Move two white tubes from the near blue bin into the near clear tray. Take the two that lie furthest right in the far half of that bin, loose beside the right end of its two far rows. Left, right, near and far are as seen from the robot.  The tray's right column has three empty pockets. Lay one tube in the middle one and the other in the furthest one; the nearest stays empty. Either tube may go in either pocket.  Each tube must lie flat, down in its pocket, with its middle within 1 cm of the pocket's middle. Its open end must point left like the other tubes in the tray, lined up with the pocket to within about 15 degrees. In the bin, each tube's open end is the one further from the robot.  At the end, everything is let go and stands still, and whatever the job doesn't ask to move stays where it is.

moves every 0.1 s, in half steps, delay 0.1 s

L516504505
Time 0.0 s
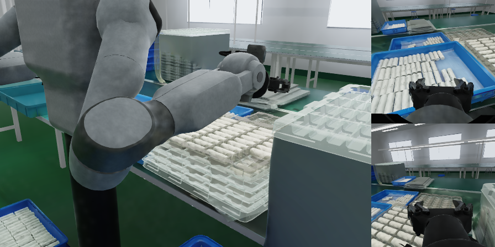C520 R563559490541527587590505456090e470548356 L423591575567559544554502416089e324548475

L531506512498498501500
L550508518498496504460
L563510521498496504460e481512596
L583510525497496502460e444464670
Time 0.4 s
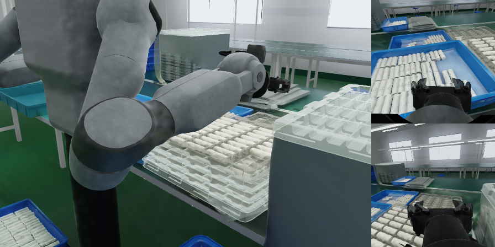C520 R563559490541527587590505456090e470548356 L432593579565561546557502418061e323551488

L588522525495496506472
L595530527494494509484
L601530532494492509492e544500704
L602532537496492511500e575512686
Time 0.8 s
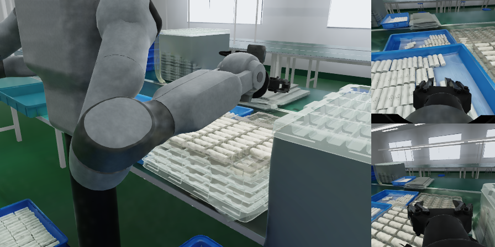C520 R563559490541527587590505456090e470548356 L451598586558566547563501422034e323549524

L600532541496490511500
L593532538494490509500
L587532537494490509500e606530596
L571534535494488509500e596522576
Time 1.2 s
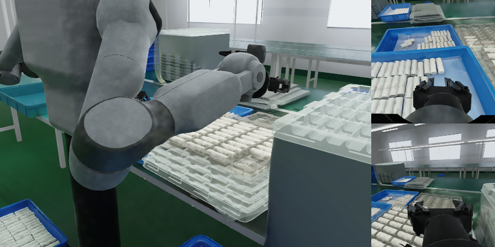C520 R563559490541527587590505456090e470548356 L469605593549572549569502427033e341554550

L562532534494488509500
L545532527494490509500
L535528524495490506500e561512529
L521522519496494505500
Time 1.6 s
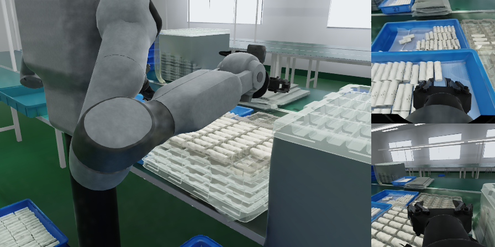C520 R563559490541527587590505456090e470548356 L479611599541577549574503433033e356559559

L515516514
L506510508e507488517
L502504503e502486516
hold
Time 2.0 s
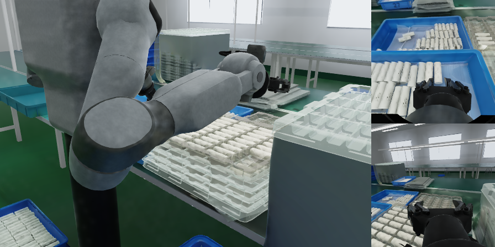C520 R563559490541527587590505456090e470548356 L481613600540578549574504433033e359558562

hold
hold
R495500504500496503500 L505510506500496500500
R490498510498490507500 L508520511500494500500
R486498515494484509500e553464481 L510524510500494500500e516490518
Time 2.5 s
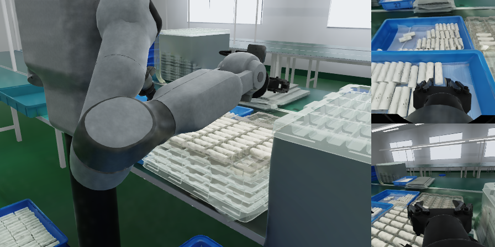C520 R561559490537528588591507459090e473546355 L481615601539578550576504435033e360558563

R486494518494482509500e566450478 L507522510500494500500e513480525
R479500523491476512500 L503516508
R475502526491474514500 L502514503
R474496532490472517500e600436493 L503514500e507480520
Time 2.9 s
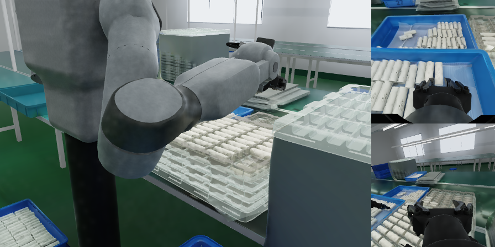C520 R556559494520535591595515473090e486538353 L482619603537578551578504437033e363556565

R471494539490470517500e610420498 L506516498e506474525
R465504543487468520500 L500516503
R462508546487468522500 L498514501
R464504552489470523460e616422536 L496508505501500502475
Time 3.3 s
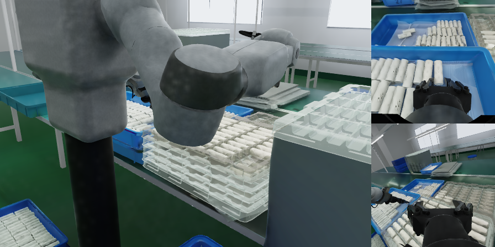C520 R548558502495542591595529492090e506526355 L483621602538578550577503437033e363553568

R465504553489472523460e612416544 L495504506501500502475e500476517
R462514553488474521466 L497500502500500500483e500472520
R463516555490478520485 L495498504500500500484
R463518555491482522495 L500484500500500500484
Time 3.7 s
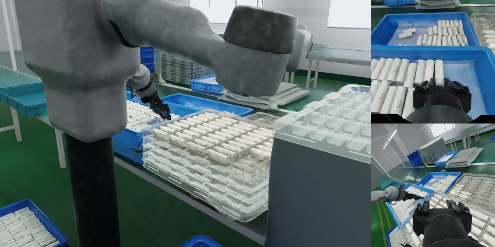C520 R541558512473544586589545506048e526513364 L483622603538578551578504437025e363550570

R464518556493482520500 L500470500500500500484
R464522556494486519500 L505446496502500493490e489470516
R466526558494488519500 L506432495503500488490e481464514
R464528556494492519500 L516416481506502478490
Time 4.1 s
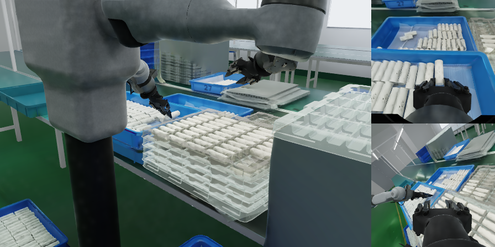C520 R534560523459541581581558512047e540503377 L483613603540576551578501437025e361547571

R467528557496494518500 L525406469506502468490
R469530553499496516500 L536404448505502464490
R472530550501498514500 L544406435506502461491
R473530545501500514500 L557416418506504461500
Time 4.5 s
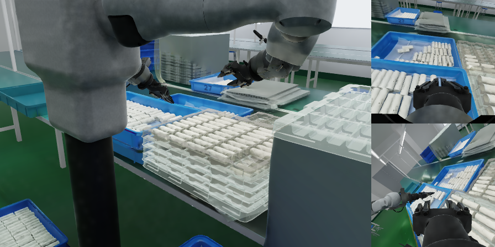C520 R529564535453535581573567514047e548497390 L490593595558560555576484437008e356544571

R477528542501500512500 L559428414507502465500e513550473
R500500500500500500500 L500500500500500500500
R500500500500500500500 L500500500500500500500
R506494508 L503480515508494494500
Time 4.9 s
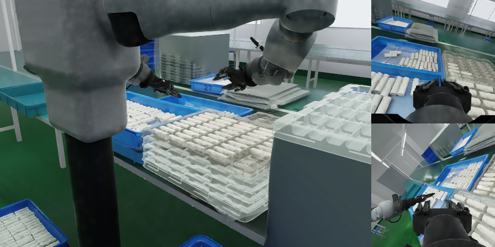C520 R527565538452532582571569514047e551496397 L493586591563552558575480437008e356548568

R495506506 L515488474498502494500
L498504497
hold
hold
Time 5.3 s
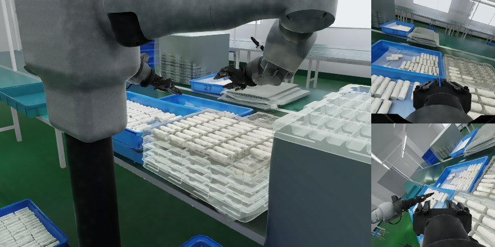C520 R527566539452532582570570514047e551496397 L496585587565550556573477436008e356548568

hold
L489512506501500504500
L481524511499500508500
L470542517496500515525
L465552521495498521525
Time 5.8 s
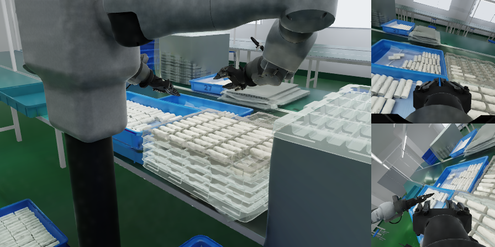C520 R527566539452532582570570514047e551496397 L493589589562555556574480436013e355547568

L462560526495498526519
L461564529493498528505
L467562527494496529500
L474560522494496529500e528522501
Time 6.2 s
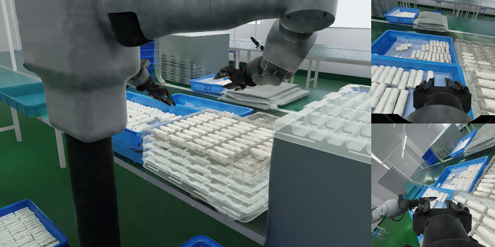C520 R527566539452532582570570514047e551496397 L484602594549569554578493438031e357547569

L488550511493498525500e534522502
L491542512494498522500
L498530507498498514500
L500522503498498507500
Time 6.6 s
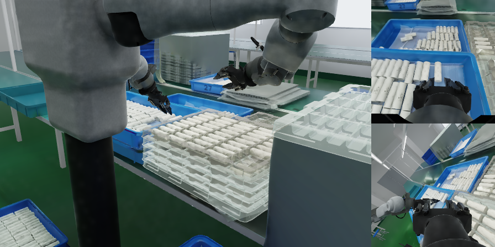C520 R527566539452532582570570514047e551496397 L483611596537577552579503439031e362550570

L500512500e509492508
Le504490509
hold
hold
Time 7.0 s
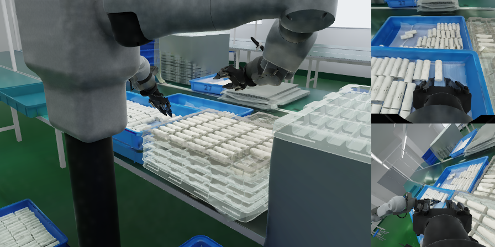C520 R527566539452532582570570514047e551496397 L483613596536578551579503439031e364550571

hold
L505506506
L508510511
L512518516503502500500
L515524517
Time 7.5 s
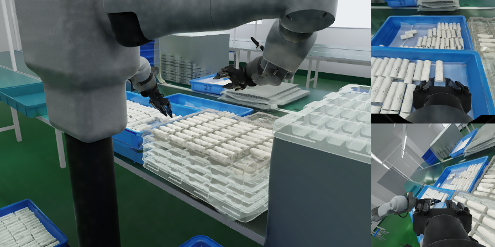C520 R527566539452532582570570514047e551496397 L484614598536578552579504439031e365549571

L511526512e514490512
L508522511e512486513
L504520509
L502522506
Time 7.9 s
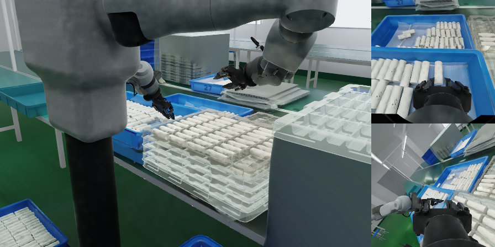C520 R527566539452532582570570514047e551496397 L485619600536578552579504439031e367549573

L503520500
L503518498
L500512497498502501477
L501506494497502500477e502488509
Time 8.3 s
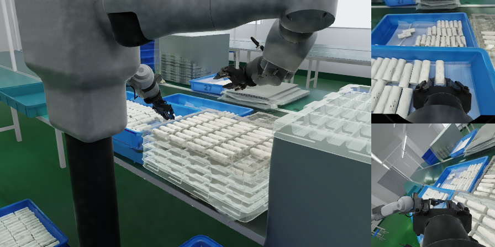C520 R527566539452532582570570514047e551496397 L486622601536578552579504438026e368549573

L500502497500500500483e502488509
L499504498501500502484
L499502498500500500484
L500502497498500501484
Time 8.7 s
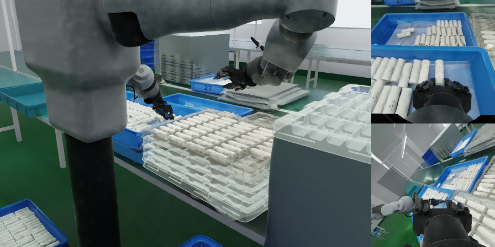C520 R527566539452532582570570514047e551496397 L486622601537578552579504438025e368548574

hold
hold
hold
hold
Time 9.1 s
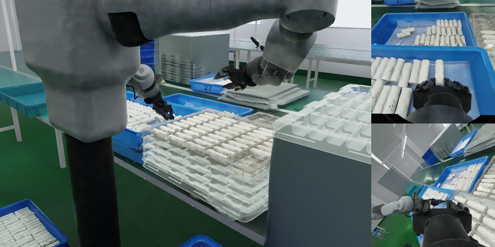C520 R527566539452532582570570514047e552496398 L486622601536578551579504439025e368548574

R498504507502502503500 L499490498
R495508516504504509500 L499478498
R488518524503504510500 L503456498501502494490
R483524530500502507500 L508436501504500489490
R480524530501502504500 L516416491506500478490
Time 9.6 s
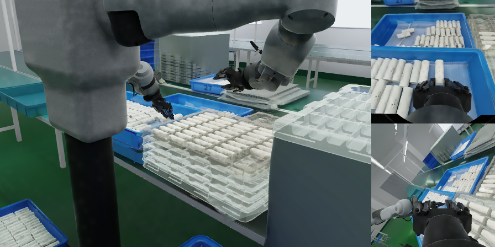C520 R525568544453527584567573514047e553497402 L486616600538577551579502438025e365546574

R483522527501502504500 L522402479506502468490
R487518520 L529398461507502462490
R491512514 L538398444509502461490
R496506508 L551406425506504461490
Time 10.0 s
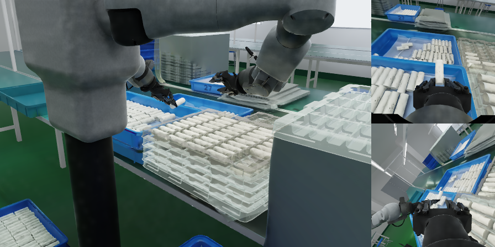C520 R523571548453525585565574514047e555498407 L490599595553565555578488438025e360543573

R498502504 L557414418506504461490
L562430409505504464490e520560470
L565444402505504466490e534576462
L561456405503502470490
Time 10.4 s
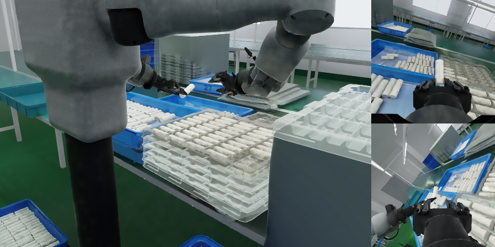C520 R522571549453525585565574514047e555498408 L503581577570543556570470435025e363552568

L559462412503502473490
L552474419503502478490
L546482428504502482490e542560456
L538490444502502486490e535550457
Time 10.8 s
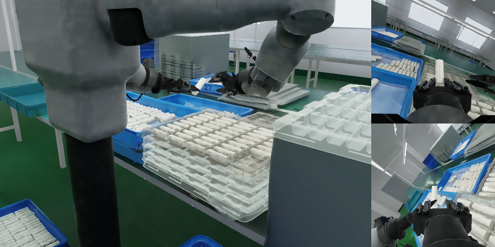C520 R522571549453525585565574514047e555498408 L514575560577528557563461433025e372564562

L531492455499500488490
L521492472501500492490
L515496477
L506498491
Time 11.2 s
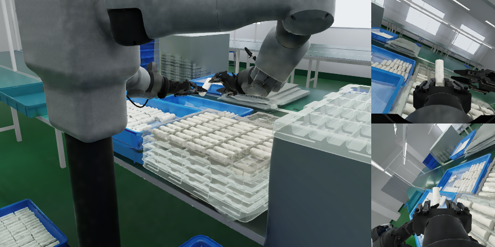C520 R522571549453525585565574514047e555498408 L519574553579524556561457433025e377570557

L503496498
L500496503
L500496503
L500496503
L501496502
L501496502
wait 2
R493504510501502502500
R484508522501502504500
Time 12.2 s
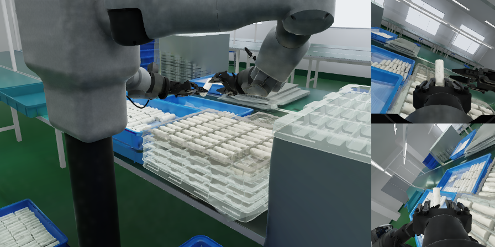C520 R523571550454525585565574513047e556498409 L519574553579524556561457433025e378571556

R473514530
R472516536498502504500
R475512531500500503487
R478508521498498501487
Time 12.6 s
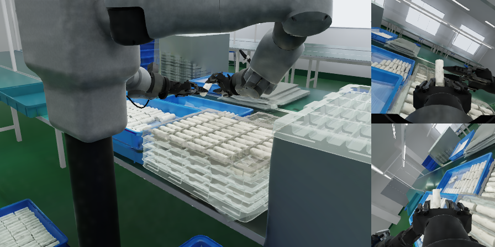C520 R518573556455524586563576512044e557499415 L519574553579524556561457433025e378571556

R490504510500500500466
R495502504500500500472
R497504500500498500482 L500500500500500497520
R497502500500498500486 L500500500500500497520
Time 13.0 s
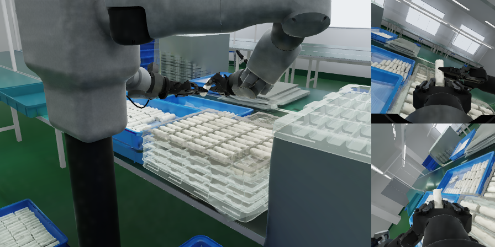C520 R517573558455524586564576513024e557499417 L519573553579523557561457433027e378571556

R496504498498500501486 L499502498500500500517
R496502498498500501486 L497504500498500501506
R496502498
hold
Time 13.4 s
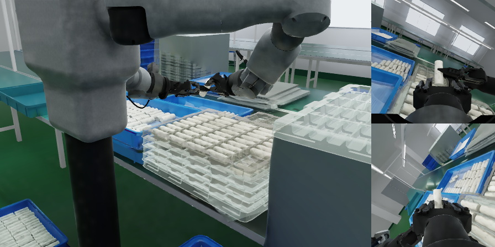C520 R517574558454524586563576512024e557499418 L519573553579524556560457433044e378570556

hold
R502502499 L492492499
R503502500 L483482497
R507502490 L468474501500500503500
R511502477 L456470505
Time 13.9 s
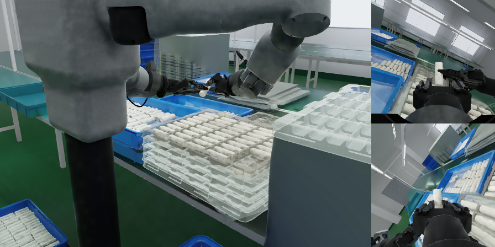C520 R517574557454524586563577512024e557499416 L516571553579524556561457433044e375568558

R518502454498496494490 L439476525497500517500
R523498441497494490490 L427488539496500528500
R537496425497492485490 L423490564499500528500e433448524
R539496411494488482490 L421508575497502530500e421440518
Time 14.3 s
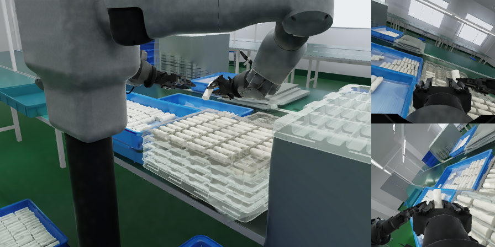C520 R520575545451529582567573514024e555498407 L502570560574539555567467434044e365560562

R548496397493486478490 L420526587497500530500
R552496389494484475490 L424534589497500527500
R556498387493482473490 L431546588497500527489
R556500387493482470490 L435554593499500528489e451446504
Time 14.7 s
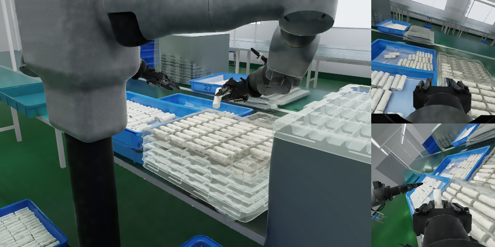C520 R528578522445544571576561520024e548498391 L487578576565556552572479433042e351547566

R557502388493480468490 L442564593499500528491e467464499
R554506388491480467490 L442574590497498527500
R553510396489478466490 L451578581497498527500
R549510404492476466490 L460580574496498528500
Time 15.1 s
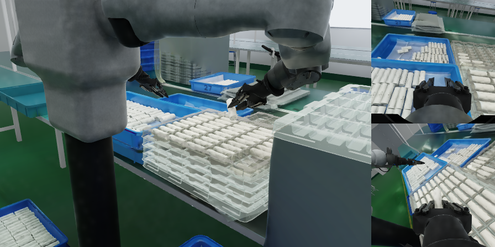C520 R538581497447563557584544531024e540502378 L476592593553568551574492433034e346540567

R543516413491476464490 L476574558495498524500
R539522421491476464490 L484570546495500521500
R528522434491474464490 L493560530497500517500
R526528441489474466490 L498552524498500511500e526500515
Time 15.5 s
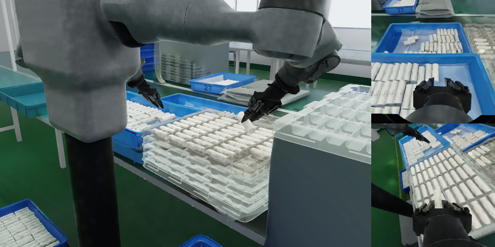C520 R547587480456580541586525544024e536506372 L472607602541577549574502433034e349542568

R518532454489472466490 L502540513e517490517
R514536462489472466490 L500528513
R507538472489472466490 L500514507
R503542480489474468490 L501504502
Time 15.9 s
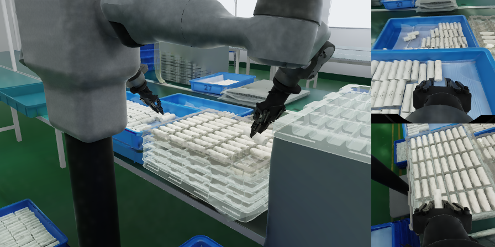C520 R552594471471592526580508559024e534508370 L472613604540578548574503433034e352541570

R498534491492480476490 L504500499e505482514
R495528496493484483490 Le506478515
R496516498496490491490
R496506501
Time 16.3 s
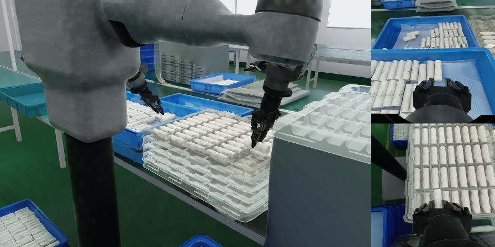C520 R553599470481596519574501567024e535507371 L473613604540578548574503433034e353539571

hold
hold
hold
hold
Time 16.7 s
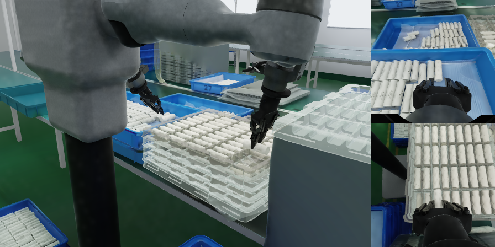C520 R553599470481596519574501568024e535507371 L473613604540578548574503433034e353539571

hold
hold
hold
R502508496 L504504505
R504518495 L510510510
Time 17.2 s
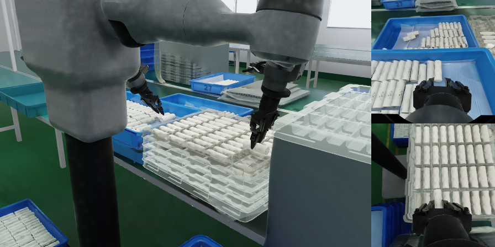C520 R553600470482596519573501568024e535506372 L473613605540578548574503433034e353540572

R502530493 L516518511
R502536493 L517522513500498500500
R501532494 L513520510e520498510
R499524496 L510516507e515492514
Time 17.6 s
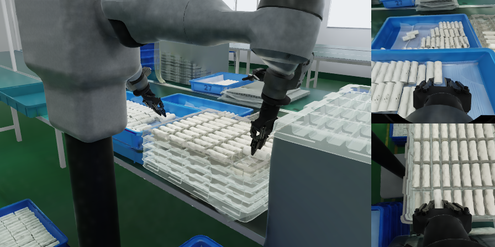C520 R553606469482596519573500568024e535506372 L476617607540578548575503434034e356541572

R500516497 L507514502
R500512497 L506514498
R502508499500502500514 L509514496
R502504499500502500506 L508518497
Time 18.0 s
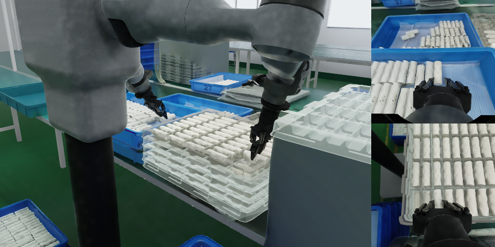C520 R553608469482596519573500568025e536506372 L477619607540578548575503434034e358541574

R500498497 L503518498
R499492496 L500518497e506492508
R500482497 L497512500501500502475e504486509
R501474502 L494502505501500502475
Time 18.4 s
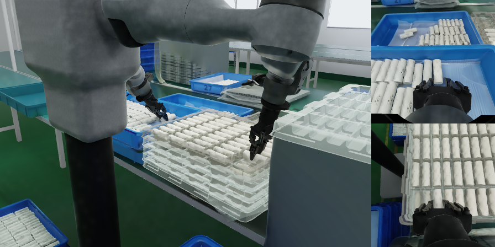C520 R552607468481597518574502568030e536506372 L478622607540578548575503434027e359541574

R503462508505506506500 L494498505500500500482
R502454509507510512500 L498496501500500500483
R505450516511520522500 L502484499500500500483
R501448524514526529500 L502470499
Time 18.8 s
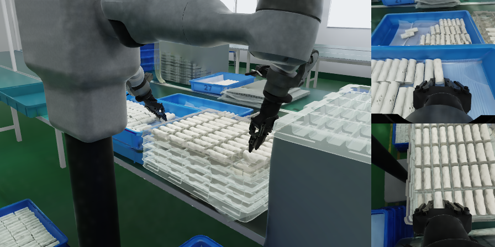C520 R550599470473593524577506563030e534507371 L477622607539578548575503434026e358539575

R501450532514530532517 L506450498502500493490
R499452538512528533517 L509438496504500489490
R496454548512528533512 L517422483505500479490e472470499
R493458555512528533500 L524410472504500472490e464470495
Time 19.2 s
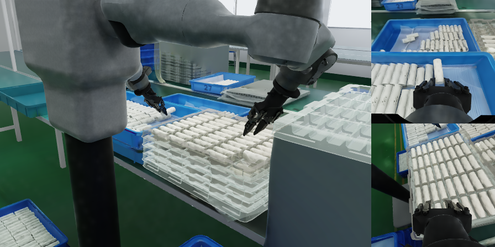C520 R547590478457581539585522548045e535507371 L478610606545574550576499435026e355536574

R486462565512526533500 L536408454505502466490
R482466570511526532500 L546410438505502464490
R475472578511526532500 L555422422504502465490
R473472585512526533500 L560430416503500468490
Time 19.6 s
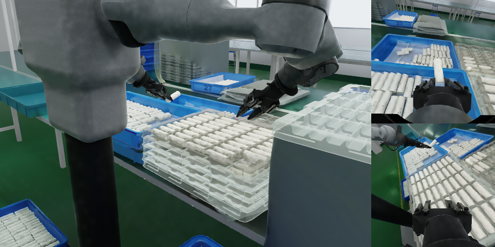C520 R542582494449565556586538534045e539503376 L486591597561558553574483434026e352535573

R469476593511524534500 L564442408503500470490e527560485
R465478601509524533500 L569450404503502470490e537576480
R461484606508522531500 L567462403501500472490
R457486607510520530500 L569466404501500474490
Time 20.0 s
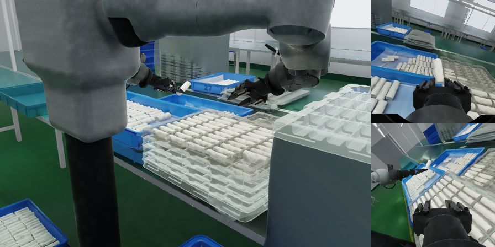C520 R536575516448546572580556522045e545499385 L500580580572542556569470434026e358546570

R458492601507516527500 L566476404501502477490
R457492597506514525500 L562480412502502479490
R461492586505512521500 L553490424501500484490e557574456
R464494576506510518500 L548494434500500487490e550570450
